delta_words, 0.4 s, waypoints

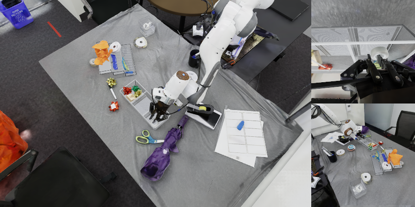R -16 1098 442, -45 83 -35, 62 0 -79, 27. Camera 1129, 0 89 45, 100 0 0

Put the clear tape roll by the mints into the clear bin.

R left 2 down 1 tipaway 0 open 1
